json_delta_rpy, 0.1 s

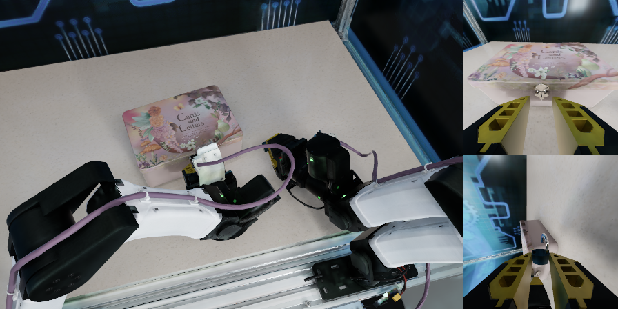R 288 -192 79, 87 32 -37, -33 -17 -93, 23. L 283 -26 69, 93 20 -31, 20 -98 -2, 32. Camera -103 -8 702, 53 -13 -84, -23 -97 0

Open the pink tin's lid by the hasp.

{"right": {"grip": 0.00}, "left": {"position": {"x": 2.6, "y": -0.1, "z": 0.2}, "rotation": {"roll": 0.0, "pitch": -0.2, "yaw": -0.1}, "grip": 0.35}}
